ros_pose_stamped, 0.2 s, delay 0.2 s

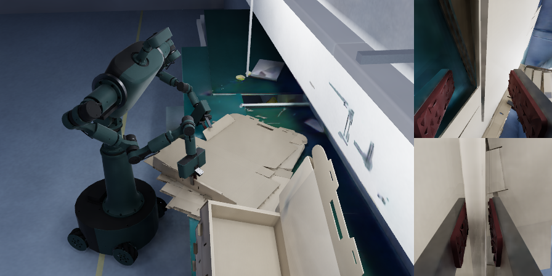R 374 -172 68, 7 -2 -100, -31 -95 0, 13. L 277 303 54, 65 -58 -49, 49 -16 86, 38. Camera 910 -1477 1277, -28 78 -56, 94 34 0
right_pose: {position: {x: 0.3742, y: -0.1718, z: 0.0678}, orientation: {x: 0.987, y: -0.159, z: 0.035, w: 0.005}}
right_gripper: {position: 0.0126}
left_pose: {position: {x: 0.2773, y: 0.3030, z: 0.0540}, orientation: {x: 0.745, y: 0.433, z: 0.159, w: 0.481}}
left_gripper: {position: 0.0382}

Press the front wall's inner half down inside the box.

right_pose: {position: {x: 0.3742, y: -0.1718, z: 0.0677}, orientation: {x: 0.987, y: -0.159, z: 0.035, w: 0.006}}
right_gripper: {position: 0.0000}
left_pose: {position: {x: 0.2838, y: 0.3022, z: 0.0540}, orientation: {x: 0.746, y: 0.433, z: 0.159, w: 0.481}}
left_gripper: {position: 0.0163}
